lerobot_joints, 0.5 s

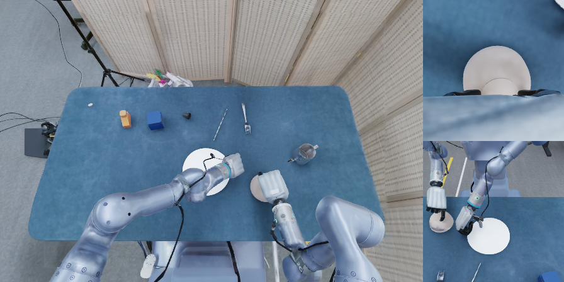R joints 65 -93 -27 -109 -24 97 -42, 362 -236 62, 2 0 -100, 93 38 2, 47, tips -14 99 109, -31 141 133, -29 79 78, -42 81 65, -57 77 56. L joints -91 -111 -28 -49 123 -17 -18, 424 -69 23, -14 31 -94, 37 -86 -34, 68, tips 14 79 128, 30 137 145, 31 72 91, 42 74 73, 59 72 65. Camera 226 -25 849, 38 2 -93, 3 -100 -1
{"right_j1.pos": 65.0, "right_j2.pos": -93.2, "right_j3.pos": -26.6, "right_j4.pos": -108.8, "right_j5.pos": -23.6, "right_j6.pos": 97.3, "right_j7.pos": -42.2, "right_grip.pos": 47, "right_thumb_x.pos": -14.3, "right_thumb_y.pos": 99.0, "right_thumb_z.pos": 108.7, "right_index_x.pos": -31.0, "right_index_y.pos": 141.4, "right_index_z.pos": 133.1, "right_middle_x.pos": -29.0, "right_middle_y.pos": 78.7, "right_middle_z.pos": 77.8, "right_ring_x.pos": -42.4, "right_ring_y.pos": 81.4, "right_ring_z.pos": 65.1, "right_little_x.pos": -56.7, "right_little_y.pos": 76.8, "right_little_z.pos": 56.2, "left_j1.pos": -90.6, "left_j2.pos": -111.1, "left_j3.pos": -27.9, "left_j4.pos": -48.7, "left_j5.pos": 122.8, "left_j6.pos": -17.2, "left_j7.pos": -17.7, "left_grip.pos": 66, "left_thumb_x.pos": 14.3, "left_thumb_y.pos": 79.1, "left_thumb_z.pos": 127.8, "left_index_x.pos": 29.9, "left_index_y.pos": 136.9, "left_index_z.pos": 144.8, "left_middle_x.pos": 31.2, "left_middle_y.pos": 72.0, "left_middle_z.pos": 91.0, "left_ring_x.pos": 42.0, "left_ring_y.pos": 73.7, "left_ring_z.pos": 72.6, "left_little_x.pos": 58.9, "left_little_y.pos": 72.2, "left_little_z.pos": 65.4}

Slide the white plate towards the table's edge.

{"right_j1.pos": 65.1, "right_j2.pos": -93.2, "right_j3.pos": -26.7, "right_j4.pos": -108.8, "right_j5.pos": -23.4, "right_j6.pos": 96.3, "right_j7.pos": -42.1, "right_grip.pos": 0, "right_thumb_x.pos": -14.5, "right_thumb_y.pos": 98.6, "right_thumb_z.pos": 109.4, "right_index_x.pos": -31.0, "right_index_y.pos": 141.3, "right_index_z.pos": 133.1, "right_middle_x.pos": -29.0, "right_middle_y.pos": 78.7, "right_middle_z.pos": 77.8, "right_ring_x.pos": -42.4, "right_ring_y.pos": 81.4, "right_ring_z.pos": 65.1, "right_little_x.pos": -56.7, "right_little_y.pos": 76.8, "right_little_z.pos": 56.2, "left_j1.pos": -79.4, "left_j2.pos": -105.6, "left_j3.pos": -30.0, "left_j4.pos": -61.2, "left_j5.pos": 136.7, "left_j6.pos": -20.0, "left_j7.pos": -22.9, "left_grip.pos": 66, "left_thumb_x.pos": 14.3, "left_thumb_y.pos": 78.8, "left_thumb_z.pos": 128.0, "left_index_x.pos": 29.8, "left_index_y.pos": 137.6, "left_index_z.pos": 144.7, "left_middle_x.pos": 31.2, "left_middle_y.pos": 72.0, "left_middle_z.pos": 91.0, "left_ring_x.pos": 42.0, "left_ring_y.pos": 73.7, "left_ring_z.pos": 72.6, "left_little_x.pos": 58.9, "left_little_y.pos": 72.2, "left_little_z.pos": 65.4}
